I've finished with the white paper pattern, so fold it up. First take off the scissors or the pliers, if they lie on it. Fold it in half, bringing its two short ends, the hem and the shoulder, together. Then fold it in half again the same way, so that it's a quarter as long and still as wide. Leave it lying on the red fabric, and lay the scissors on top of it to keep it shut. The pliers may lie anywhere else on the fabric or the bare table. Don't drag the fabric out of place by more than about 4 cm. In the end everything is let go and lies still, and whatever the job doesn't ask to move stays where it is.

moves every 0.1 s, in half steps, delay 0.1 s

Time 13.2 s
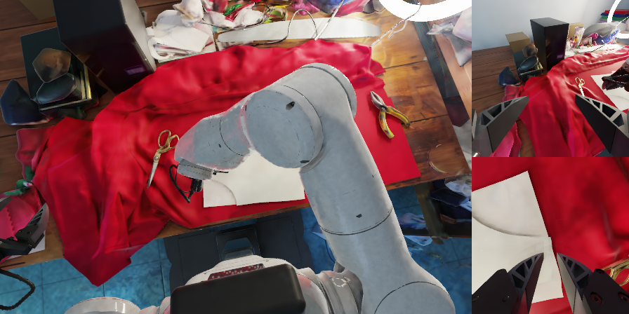C577 R477712290493599507402492518024e521580283 L390649259513558580599501484090e428652158

R499500444493466489500e501510506
R497500443491468491500
R500504456493476493500
R501508470496482496500
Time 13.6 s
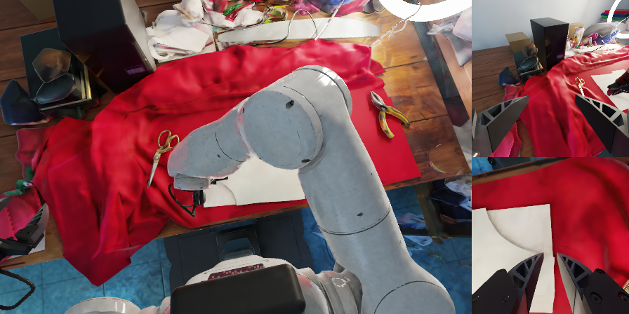C577 R476712280498600501400498496024e520580283 L390649259513558580599501484090e428652158

R501508486498492498500e505516511
R503504494e511514513
hold
hold
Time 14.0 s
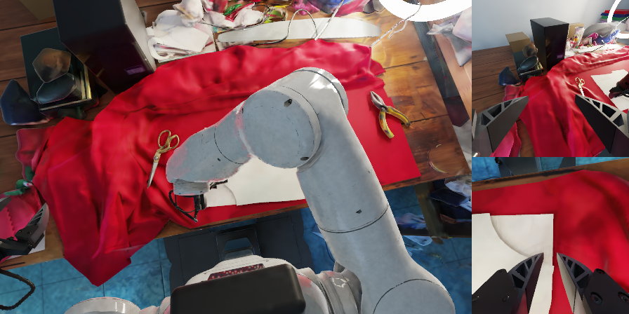C577 R476713278499600500400499492024e520582283 L390649259513558580599501484090e428652158

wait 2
R500504500
R500506500
R500508502
R500506504e511516513
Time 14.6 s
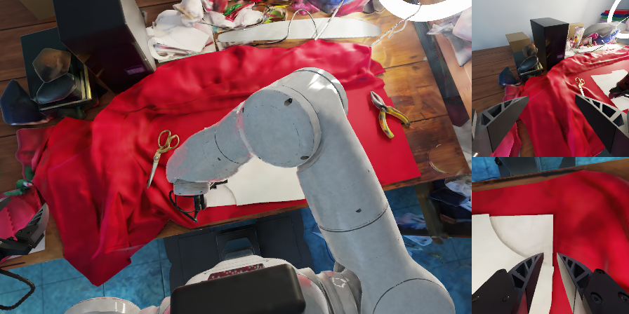C577 R477714277499600500400499492024e520583284 L390649259513558580599501484090e428652158

R498506504e513518513
R498506500
R498506502
R500504502
